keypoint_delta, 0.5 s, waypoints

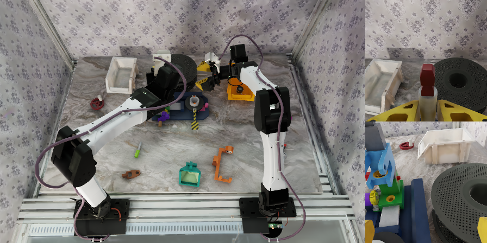R 58 798 675, -95 29 8, 10 5 99, 80. L -90 657 592, -16 32 93, 99 9 14, 11. Camera 947, -1 87 49, 100 1 0

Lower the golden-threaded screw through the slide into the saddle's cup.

R500500500500500504500500495 L500509508491483503511488505
